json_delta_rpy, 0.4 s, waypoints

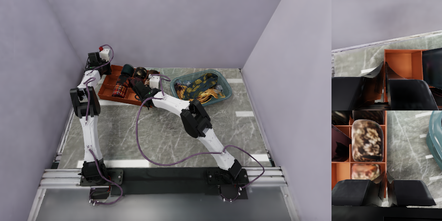R 457 70 48, 77 -15 -62, -19 -98 0, 2. L 680 371 53, 82 -14 -56, -18 -98 -1, 3. Camera -119 10 858, 51 -2 -86, -1 -100 2

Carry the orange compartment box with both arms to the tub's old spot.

{"right": {"position": {"x": -2.5, "y": -1.0, "z": -11.8}, "rotation": {"roll": -0.8, "pitch": 1.0, "yaw": 1.0}, "grip": 0.00}, "left": {"position": {"x": -6.2, "y": 0.4, "z": -12.4}, "rotation": {"roll": -0.7, "pitch": 2.1, "yaw": 0.3}, "grip": 0.00}}
